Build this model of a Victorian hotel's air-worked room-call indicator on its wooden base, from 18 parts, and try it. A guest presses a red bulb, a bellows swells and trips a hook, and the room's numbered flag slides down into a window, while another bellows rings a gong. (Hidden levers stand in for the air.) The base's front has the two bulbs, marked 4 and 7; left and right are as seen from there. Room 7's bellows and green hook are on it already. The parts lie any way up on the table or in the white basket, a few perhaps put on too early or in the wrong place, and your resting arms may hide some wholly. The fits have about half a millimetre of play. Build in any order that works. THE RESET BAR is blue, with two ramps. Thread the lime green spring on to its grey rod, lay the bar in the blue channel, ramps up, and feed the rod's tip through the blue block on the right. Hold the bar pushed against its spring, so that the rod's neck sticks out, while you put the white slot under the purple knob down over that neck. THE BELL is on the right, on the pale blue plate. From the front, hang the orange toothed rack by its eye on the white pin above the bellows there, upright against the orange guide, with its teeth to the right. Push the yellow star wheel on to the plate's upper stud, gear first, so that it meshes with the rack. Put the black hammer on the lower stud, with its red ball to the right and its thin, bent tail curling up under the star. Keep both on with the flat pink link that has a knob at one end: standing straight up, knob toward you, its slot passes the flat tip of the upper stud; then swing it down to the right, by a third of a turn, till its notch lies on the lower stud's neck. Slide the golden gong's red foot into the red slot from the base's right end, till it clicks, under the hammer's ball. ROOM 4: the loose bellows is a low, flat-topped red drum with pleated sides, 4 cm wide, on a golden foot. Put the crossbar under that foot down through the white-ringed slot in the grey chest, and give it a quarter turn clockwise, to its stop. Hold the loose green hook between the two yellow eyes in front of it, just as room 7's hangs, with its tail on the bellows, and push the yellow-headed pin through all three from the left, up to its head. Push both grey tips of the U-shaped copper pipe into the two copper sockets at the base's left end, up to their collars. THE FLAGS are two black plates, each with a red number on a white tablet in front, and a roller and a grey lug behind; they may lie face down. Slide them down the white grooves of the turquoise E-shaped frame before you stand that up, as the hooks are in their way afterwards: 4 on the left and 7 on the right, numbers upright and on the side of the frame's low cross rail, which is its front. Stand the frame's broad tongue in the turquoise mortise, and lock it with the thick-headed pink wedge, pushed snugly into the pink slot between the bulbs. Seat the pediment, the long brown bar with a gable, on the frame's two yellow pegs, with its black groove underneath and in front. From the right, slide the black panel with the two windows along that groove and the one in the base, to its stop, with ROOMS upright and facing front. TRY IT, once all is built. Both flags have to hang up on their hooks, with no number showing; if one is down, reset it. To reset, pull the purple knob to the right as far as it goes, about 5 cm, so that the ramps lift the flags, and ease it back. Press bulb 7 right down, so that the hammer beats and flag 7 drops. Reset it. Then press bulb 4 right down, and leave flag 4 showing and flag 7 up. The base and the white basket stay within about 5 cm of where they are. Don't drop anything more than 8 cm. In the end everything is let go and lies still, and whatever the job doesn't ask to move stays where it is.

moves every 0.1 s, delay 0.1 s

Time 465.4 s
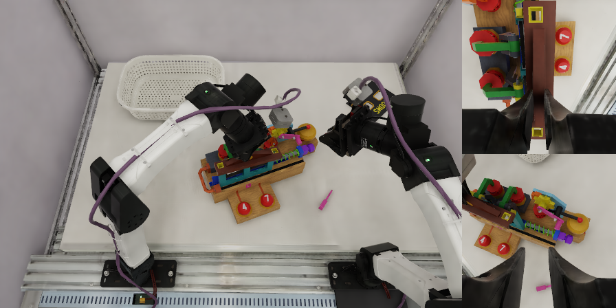C559 R552667367437543565574507567029 L509686362546588511533494406012

L499490510507498498490
L499491508506498499490
L499493507505498499490
L499497503
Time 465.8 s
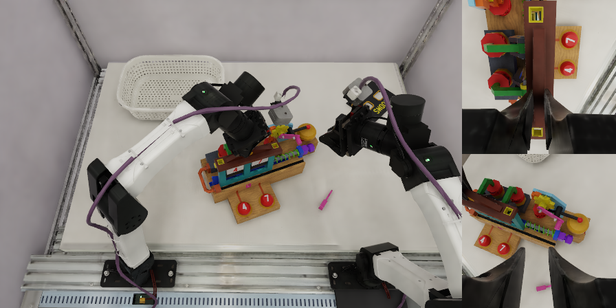C559 R552667367437543565574507567029 L509684365547587518535501406012

L500500498
L500501496
L499501495
L499501495
L499501496
L500501496
L499501496
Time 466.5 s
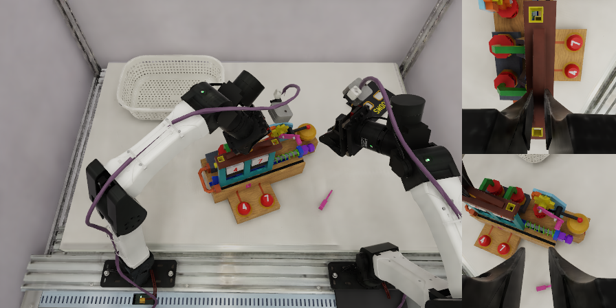C559 R552667367437543565574507567029 L509684365547586519535502406012

L499501496
L499501497
L499501498
hold
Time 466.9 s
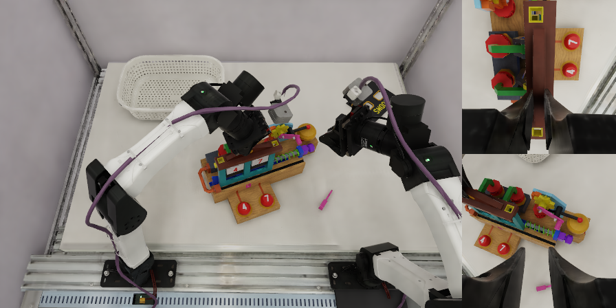C559 R552667367437543565574507567029 L509684364547586518535500406012

hold
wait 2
L499503501501500499490
L498505502502500498490
L497507503503500498490
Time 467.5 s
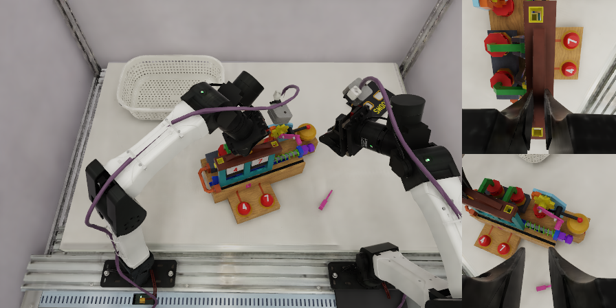C559 R552667367437543565574507567029 L508685363547587517535500406012

L501505506504500497490
L505503507504500496490
L506502507504500497490
L506501507503500498490
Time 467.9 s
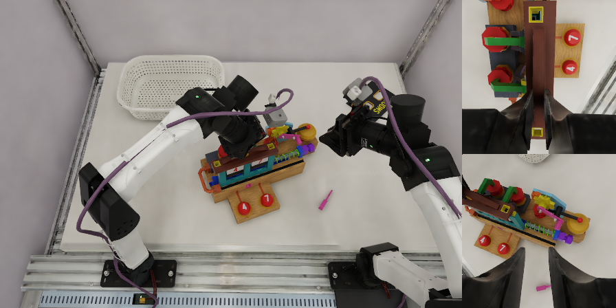C559 R552667367437543565574507567029 L507686363548586518536500407012

L505501506503501498490
L505501506
L505503506
L504505505
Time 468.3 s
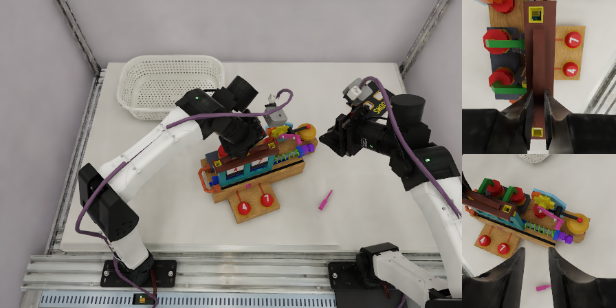C559 R552667367437543565574507567029 L508686364549585519536501407012

L503507503
L501509502
L500507502
L500507501
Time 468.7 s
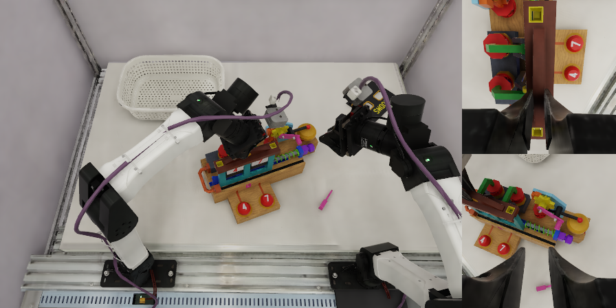C559 R552667367437543565574507567029 L508688364550584520536501407012

L500508501
L499508501
L499505501
L499504501
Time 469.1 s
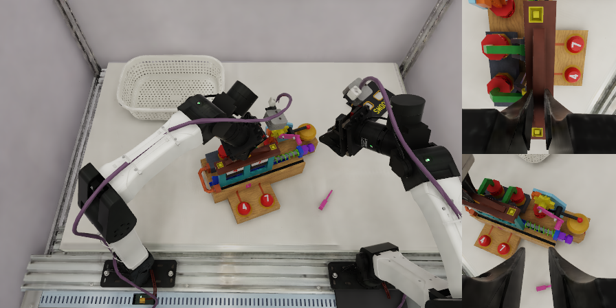C559 R552667367437543565574507567029 L508689364550584520536501407012

L499504502
L500505501
L499505501
L499505501
L499505501
L500505501
L500504501
L500504501
L500504501
L500504501
L500504501
L499504501
L499504501
L500504501
L500504500
L501505499499500503490
L501506500499500503490
L501507500499500504490
L500508501499500504490
L500509501498500504490
L500509501498500504490
L500509500498500504490
L499510501498499504490
L498510502499499503490
L498511502499499503490
L499512501499499503490
L500512501499500503490
